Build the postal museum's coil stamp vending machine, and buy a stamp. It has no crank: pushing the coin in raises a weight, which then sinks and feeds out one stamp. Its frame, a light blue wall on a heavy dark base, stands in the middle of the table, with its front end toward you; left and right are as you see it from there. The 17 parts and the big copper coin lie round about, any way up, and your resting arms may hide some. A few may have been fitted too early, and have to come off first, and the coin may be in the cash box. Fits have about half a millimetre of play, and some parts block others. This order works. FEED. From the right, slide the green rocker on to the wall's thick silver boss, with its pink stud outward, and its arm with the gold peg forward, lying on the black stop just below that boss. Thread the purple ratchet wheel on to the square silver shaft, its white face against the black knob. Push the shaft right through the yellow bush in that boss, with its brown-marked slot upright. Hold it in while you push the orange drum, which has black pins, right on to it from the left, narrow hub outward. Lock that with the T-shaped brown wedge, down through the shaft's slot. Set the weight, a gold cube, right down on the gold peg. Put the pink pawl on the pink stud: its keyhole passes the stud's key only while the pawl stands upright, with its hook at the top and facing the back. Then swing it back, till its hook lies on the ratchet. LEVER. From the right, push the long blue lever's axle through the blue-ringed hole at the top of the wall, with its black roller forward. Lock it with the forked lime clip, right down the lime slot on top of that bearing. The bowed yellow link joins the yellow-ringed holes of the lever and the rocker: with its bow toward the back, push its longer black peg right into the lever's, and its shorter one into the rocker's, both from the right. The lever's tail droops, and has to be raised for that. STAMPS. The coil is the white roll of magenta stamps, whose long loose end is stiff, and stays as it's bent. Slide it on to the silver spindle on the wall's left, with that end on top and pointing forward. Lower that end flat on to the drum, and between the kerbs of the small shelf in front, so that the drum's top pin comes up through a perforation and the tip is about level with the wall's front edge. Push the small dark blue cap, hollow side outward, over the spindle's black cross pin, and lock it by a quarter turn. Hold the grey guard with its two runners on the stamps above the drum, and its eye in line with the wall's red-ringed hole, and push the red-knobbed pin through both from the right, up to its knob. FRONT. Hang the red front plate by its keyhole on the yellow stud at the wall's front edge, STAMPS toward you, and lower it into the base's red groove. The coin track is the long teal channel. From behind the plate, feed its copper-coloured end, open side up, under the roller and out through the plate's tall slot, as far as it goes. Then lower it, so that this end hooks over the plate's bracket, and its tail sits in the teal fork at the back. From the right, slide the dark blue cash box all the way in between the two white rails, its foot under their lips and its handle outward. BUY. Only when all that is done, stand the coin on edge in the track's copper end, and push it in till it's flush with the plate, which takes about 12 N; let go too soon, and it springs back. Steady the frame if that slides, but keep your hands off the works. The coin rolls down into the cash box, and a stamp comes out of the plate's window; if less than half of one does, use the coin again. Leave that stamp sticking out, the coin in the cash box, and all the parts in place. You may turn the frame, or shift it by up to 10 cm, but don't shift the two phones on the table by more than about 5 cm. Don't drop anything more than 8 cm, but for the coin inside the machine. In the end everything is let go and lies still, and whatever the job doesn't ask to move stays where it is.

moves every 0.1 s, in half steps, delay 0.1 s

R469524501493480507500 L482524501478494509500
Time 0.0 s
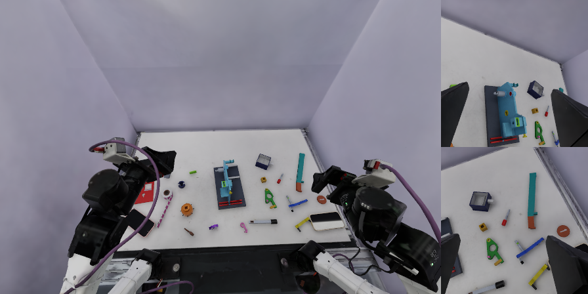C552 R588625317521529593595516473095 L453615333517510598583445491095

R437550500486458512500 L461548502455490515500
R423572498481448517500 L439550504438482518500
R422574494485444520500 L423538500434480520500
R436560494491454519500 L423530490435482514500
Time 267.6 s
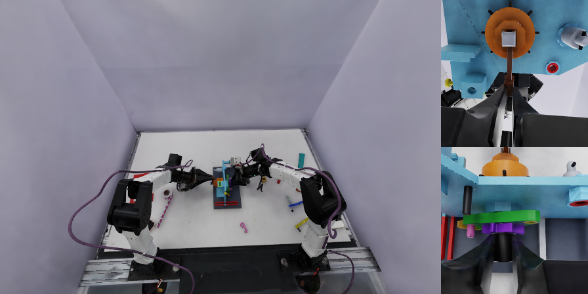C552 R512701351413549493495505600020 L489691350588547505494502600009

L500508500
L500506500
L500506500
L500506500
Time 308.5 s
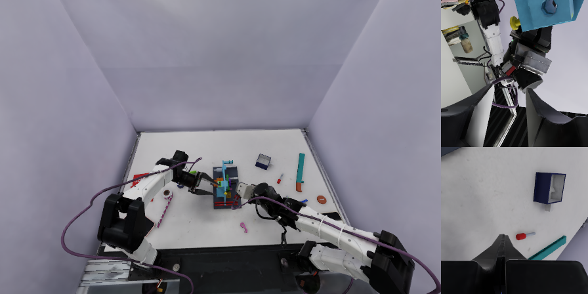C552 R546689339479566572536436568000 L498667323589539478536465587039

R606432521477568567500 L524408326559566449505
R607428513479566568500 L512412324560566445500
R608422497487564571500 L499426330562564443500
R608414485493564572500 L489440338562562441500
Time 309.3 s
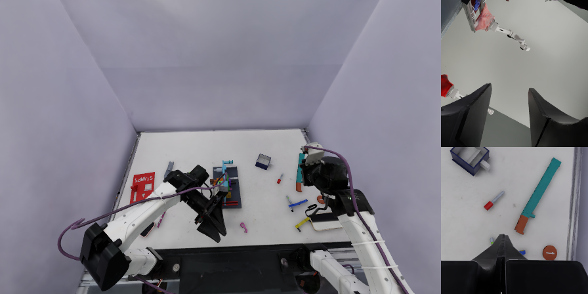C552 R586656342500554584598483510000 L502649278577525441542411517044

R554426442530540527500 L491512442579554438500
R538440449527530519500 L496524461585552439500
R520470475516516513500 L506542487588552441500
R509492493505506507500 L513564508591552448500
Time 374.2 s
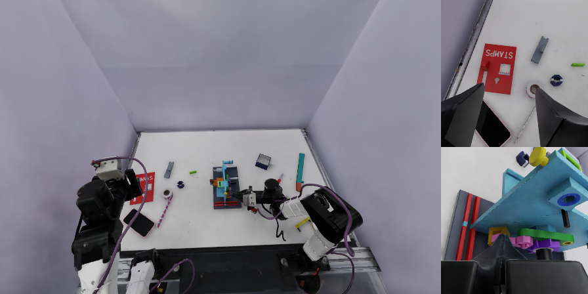C552 R513700333402518507496443582000 L417641325477537590597501524060

R507518483502494502500
R503524482502494502500
R501526484500494502500
R498522486502494502500
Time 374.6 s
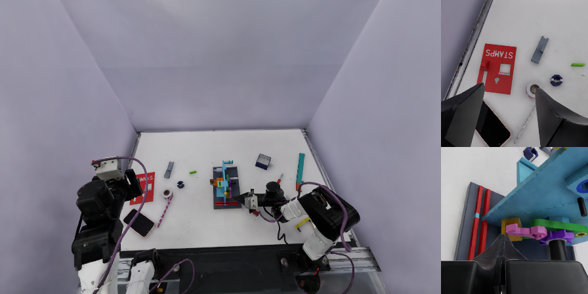C552 R515704331402519507495444583000 L417641325477537590597501524060

R489510492506494503500
R483506495506494503500
R484502497506496503500
R480498499504496503500
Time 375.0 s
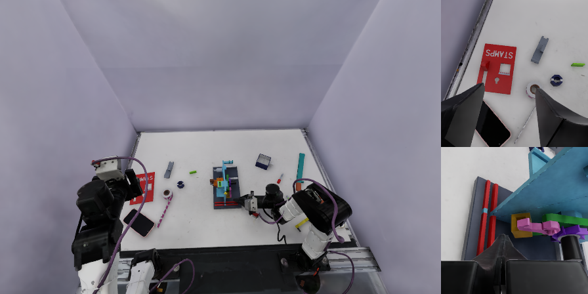C552 R515707330402519507495444583000 L417641325477537590597501524060

R478494500
R475494502
R473494504
R478494509
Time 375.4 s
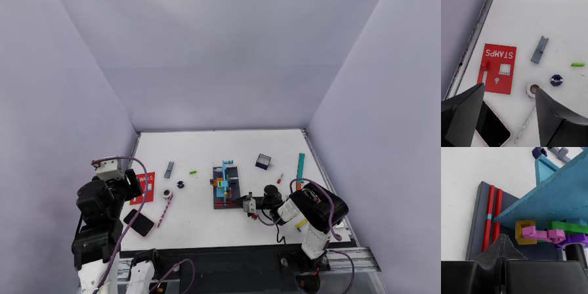C552 R513708328402519505494443582000 L417641325477537590597501524060

R482492511
R488490512
R488490510
R489490508
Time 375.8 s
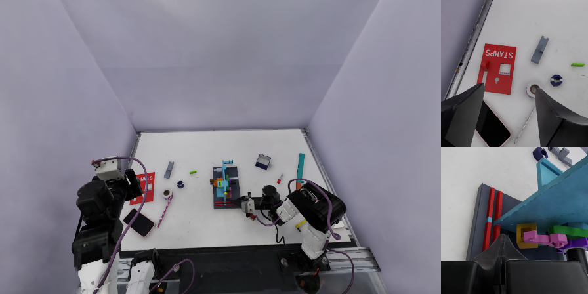C552 R512708328402519506494443582000 L417641325477537590597501524060

R489490508
R491492507
R493496503
hold
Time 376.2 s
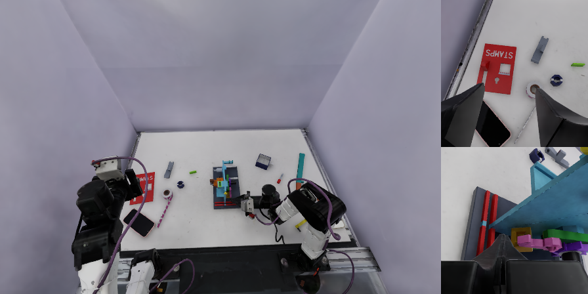C552 R510707329402518506494443582000 L417641325477537590597501524060

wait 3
R503498505
R505494507502502500500
R505492507
R505490507
R505490509
R504490513
R504488513
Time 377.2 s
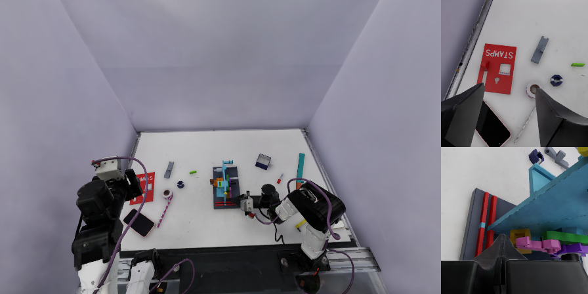C552 R510707330402518505494443582000 L417641325477537590597501524060

R504488511
R507486509
R507482509
R506478511
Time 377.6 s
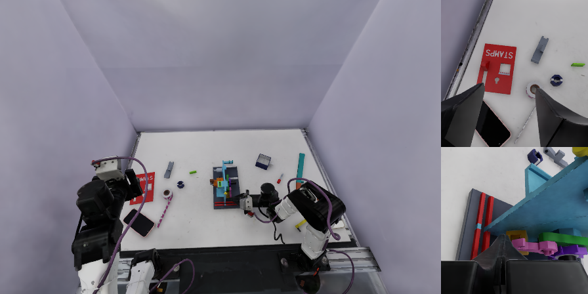C552 R509706331402518505494443582000 L417641325477537590597501524060

R508476511
R508474511
R508470511
R508466511
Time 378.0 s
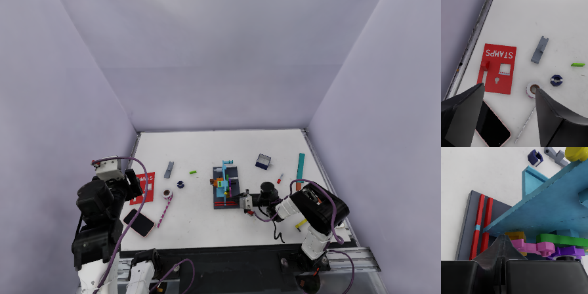C552 R509705331402519505493445583000 L417641325477537590597501524060

R508464513506504503500
R508466511
R509472509
R509480509
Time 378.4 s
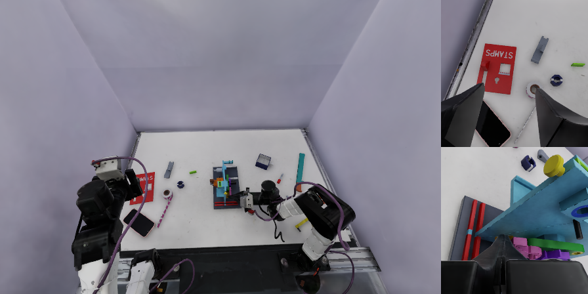C552 R509701331402517505494442582000 L417641325477537590597501524060

R509486509
R509492508
R511492508
R511492508
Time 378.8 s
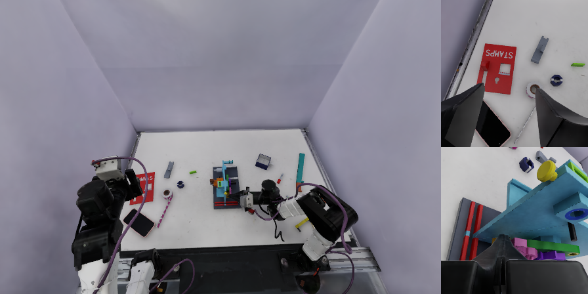C552 R509700332402517505494442582000 L417641325477537590597501524060

R509492508
R505496505
hold
hold
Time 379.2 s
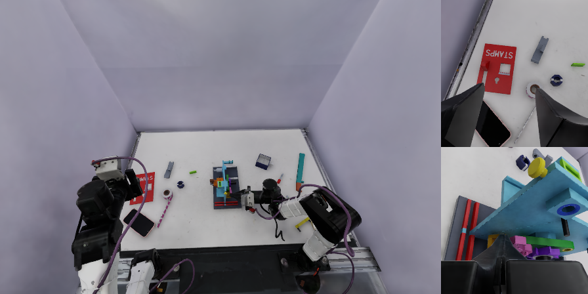C552 R510699333402517507496442582000 L417641325477537590597501524060

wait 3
R499494504
R501490508
R500484510
R500482510
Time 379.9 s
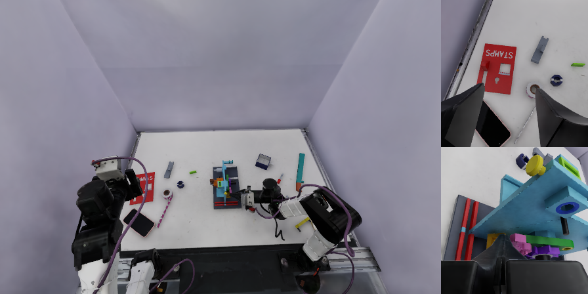C552 R510699333402517507496443582000 L417641325477537590597501524060

R498484510
R499488508
R498490510
R499490508
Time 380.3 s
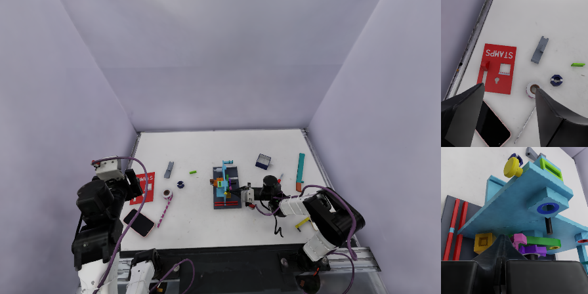C552 R510696336402517509497443582000 L417641325477537590597501524060

R496492510
R496494510502494500500
R496496510502494500500
R498502510500494500500
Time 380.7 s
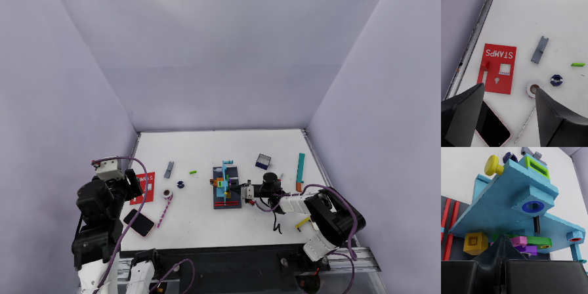C552 R510694339402517509498443582000 L417641325477537590597501524060

R497506504500492500500
R496512497498492500500
R497516491498492498500
R498518489498494498500
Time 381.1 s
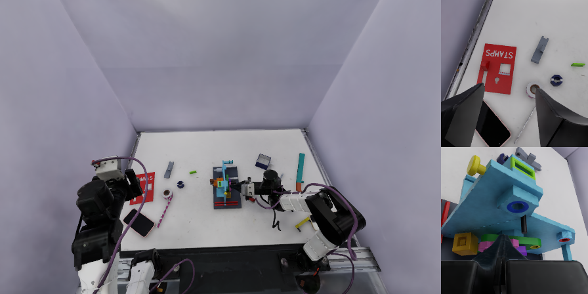C552 R510692341402516509498442581000 L417641325477537590597501524060

R497516491498494498500
R497514491
R497514491
R497510493
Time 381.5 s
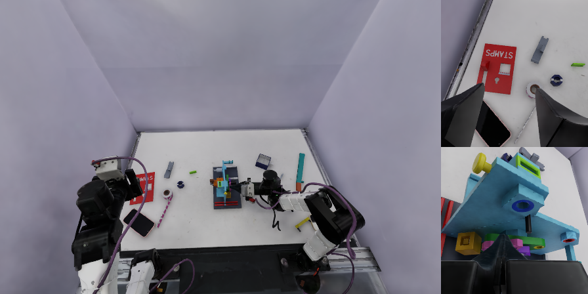C552 R510694341402517508497442582000 L417641325477537590597501524060

R499504496
hold
hold
hold
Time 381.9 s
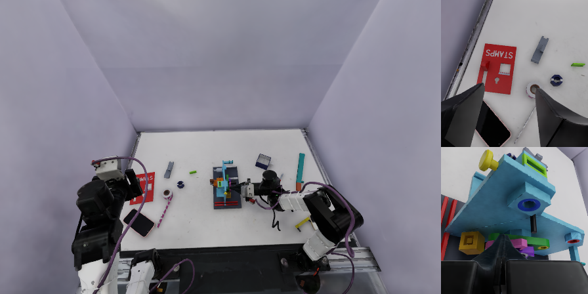C552 R510695340402517506495442582000 L417641325477537590597501524060

hold
R509500495498500500500
R518500491496498499500
R532496491
R542492491
R540488488
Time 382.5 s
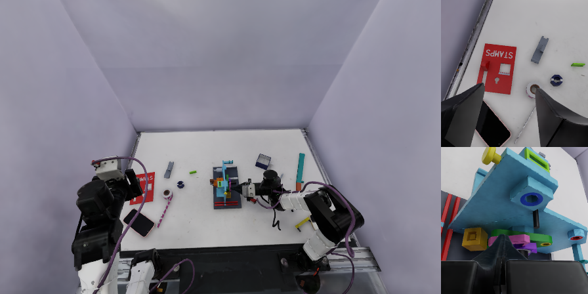C552 R512695340402518506495444583000 L417641325477537590597501524060

R535490485
R527496484
R526498488500498500500
R526498488
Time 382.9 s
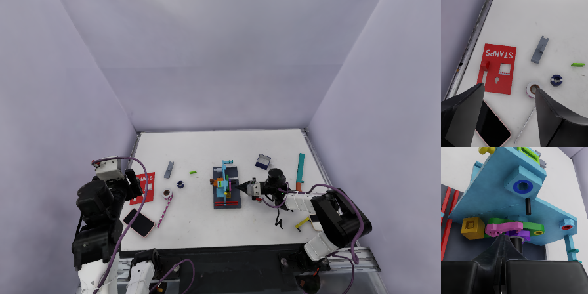C552 R516693340402517506495443582000 L417641325477537590597501524060

R526496488502500500500
R526494488
R522496487
R516498488
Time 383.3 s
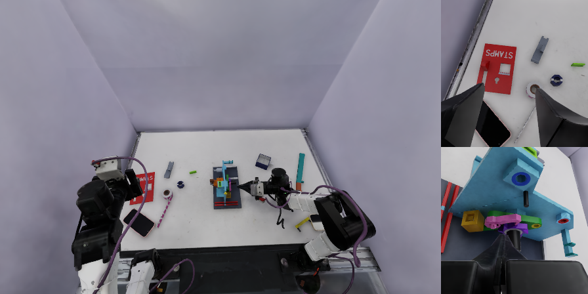C552 R519692341402517506495442581000 L417641325477537590597501524060

R510502487
R506502487
R506502489
R508502489
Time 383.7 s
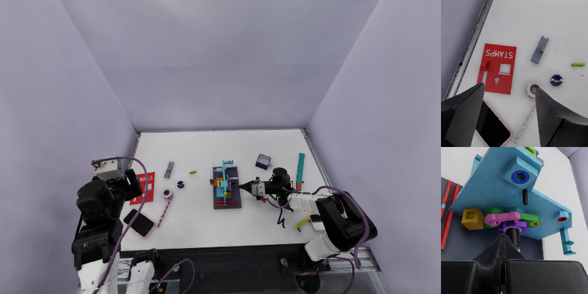C552 R520692340402517506495442581000 L417641325477537590597501524060

R506500491
R505500495
hold
hold
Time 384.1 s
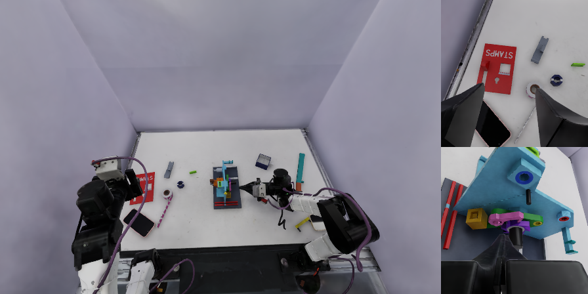C552 R521692339402517506495442581000 L417641325477537590597501524060

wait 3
R514516512477516494500
R528532525455530489500
R548544540433546485514
R560546554422558483508
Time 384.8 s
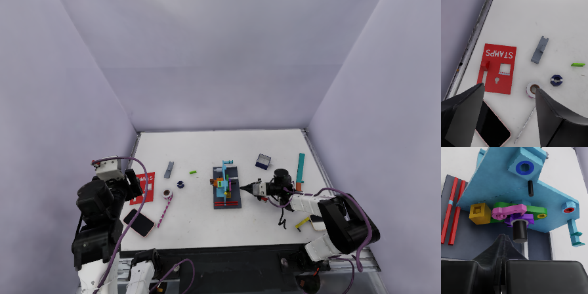C552 R523695340402520509498451587000 L417641325477537590597501524060

R567540561417564485513
R571532562417568487500
R575532552417572489512
R578534543414574490508
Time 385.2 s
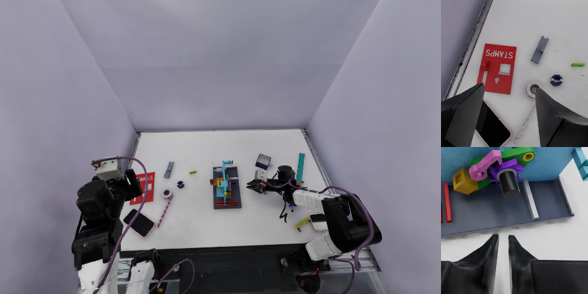C552 R533700347409533526522484596014 L417641325477537590597501524060

R582532533416576491512
R584526530418576493507
R586522522422578494512
R587518516422580494508
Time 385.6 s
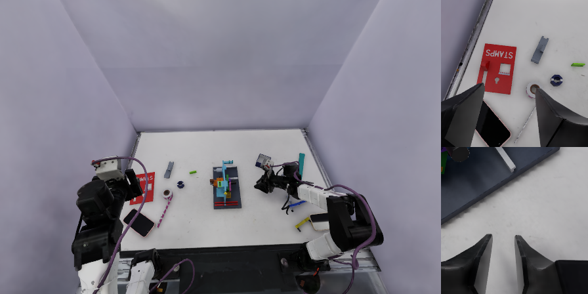C552 R545705352422550539553518583028 L417641325477537590597501524060

R586516506424582494506
R587512502426584494500
R588508494428586495500
R587504490430586495500
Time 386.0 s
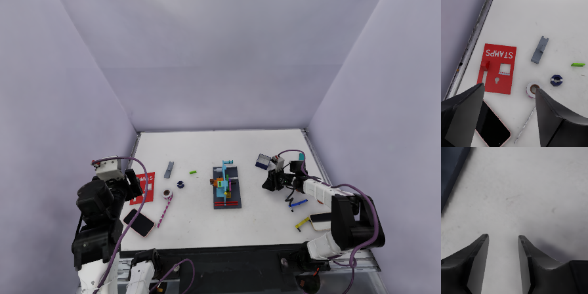C552 R558708352439567543578541547034 L417641325477537590597501524060

R588498484432588493500
R587494477435588492500
R586492469435590490500
R587490463437590490500
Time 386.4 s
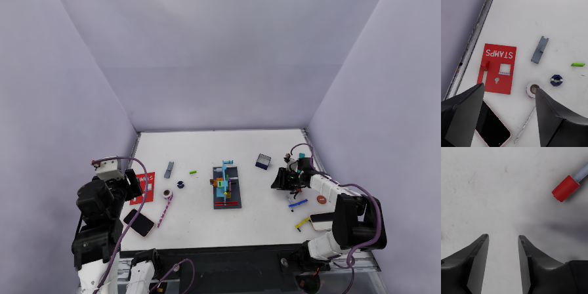C552 R570709349457581539588547499034 L417641325477537590597501524060

R586484459439592488500
R587482453440594484500
R585478447440594482500
R584474441440594480500
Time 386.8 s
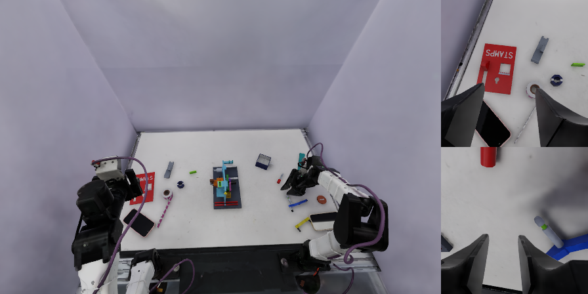C552 R582708343475593528579536451034 L417641325477537590597501524060

R582472440445590477500
R579472440449586476500
R569478450459572477500
R563482461467560479500
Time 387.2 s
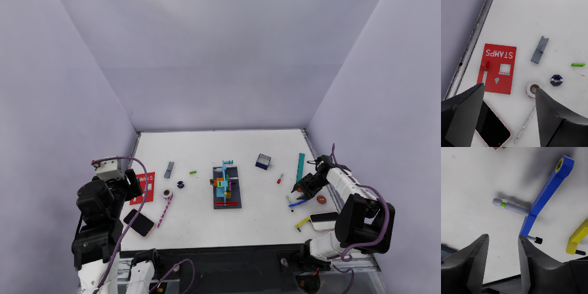C552 R593705335488599511554516417034 L417641325477537590597501524060

R545504473477542482500
R529524480484526485500
R518526487487514490500
R512524488489510492500
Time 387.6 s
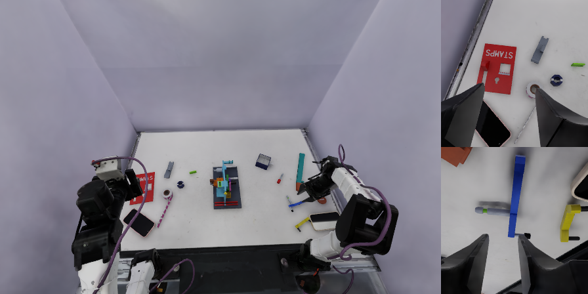C552 R598704332494600504538506408034 L417641325477537590597501524060

R515516494491508491500
R515514496493506491500
R515512496493506491500
R513512496491506492500
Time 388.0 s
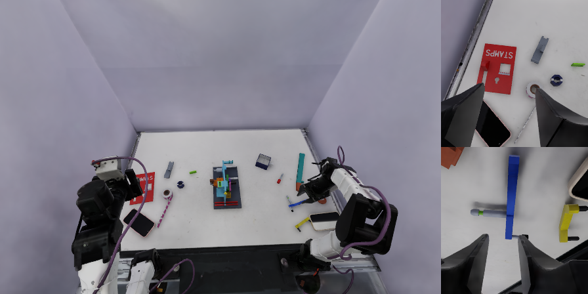C552 R598705331495600503536504407034 L417641325477537590597501524060

R511512496493504493500
R509508497495502495500
R504502499
hold
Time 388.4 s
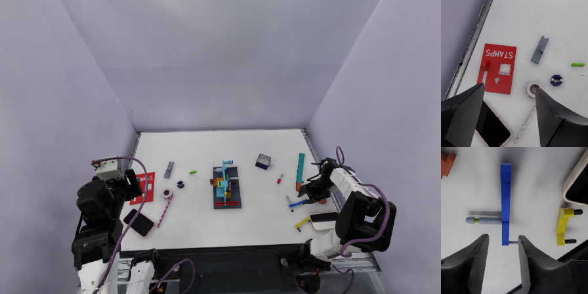C552 R599707330498600499534500406034 L417641325477537590597501524060

hold
hold
hold
R503518507502500498500
R506534511505500497500
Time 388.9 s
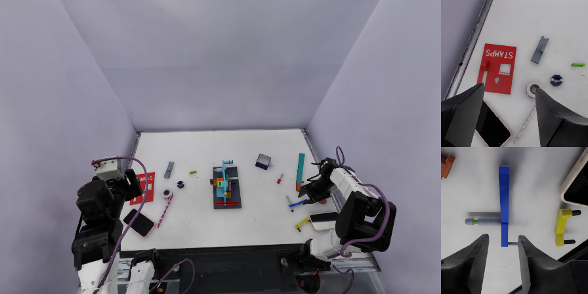C552 R600707330499600499534500406034 L417641325477537590597501524060

R508544513507502497500
R507546509
R506536511
R506530511
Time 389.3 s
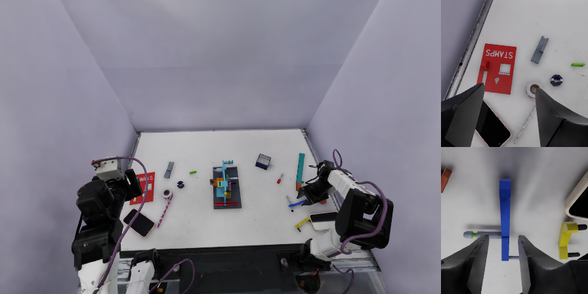C552 R600713331499600500534501406034 L417641325477537590597501524060

R507524509
R506522503
R502520498500502500500
R503522496
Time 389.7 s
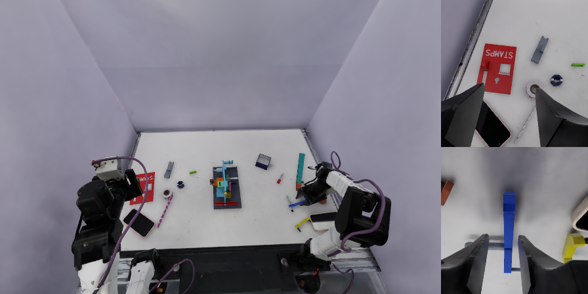C552 R600716332500600502534502406034 L417641325477537590597501524060

R501522494496500499500
R503518496
R503510496
R502506498
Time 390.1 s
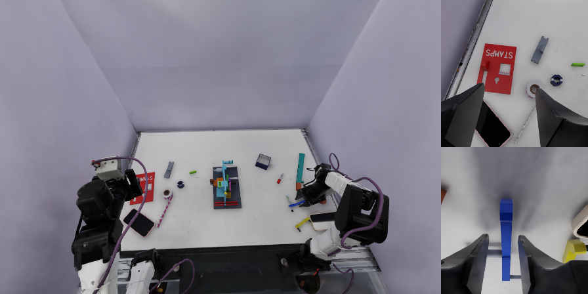C552 R600719331500600501534501406034 L417641325477537590597501524060

hold
hold
R500502498
R501502496
R501502496
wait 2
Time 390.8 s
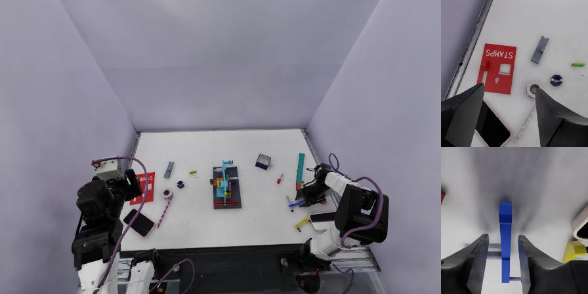C552 R601719331500600500534500406034 L417641325477537590597501524060

R500500500500500500466
R500500500500500500466
R500500500500500500478
R500500500500500500492
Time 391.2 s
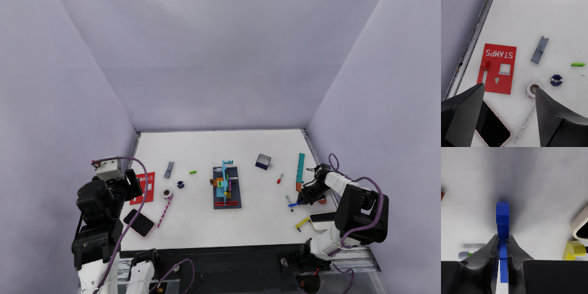C552 R601719331500600500534500406009 L417641325477537590597501524060

R500500500500500500492
R500500500500500500492
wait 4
R496480489496500501492
R489458480491498505492
R486436502501492504492
R485416530514488504492
R460406573533470507492 L521498520494520509500
